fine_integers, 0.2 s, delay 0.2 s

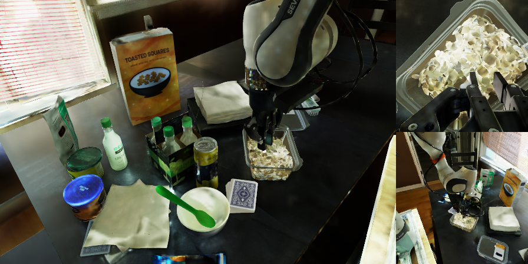R 388 -25 85, -13 1 -99, 22 97 -2, 26. Camera 206 496 533, 49 -63 -60, -81 -58 -5
38806,-2507,8541,-3384,-29935,48,2588

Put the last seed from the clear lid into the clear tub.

41236,-13491,13068,-93,-30696,-9,2566
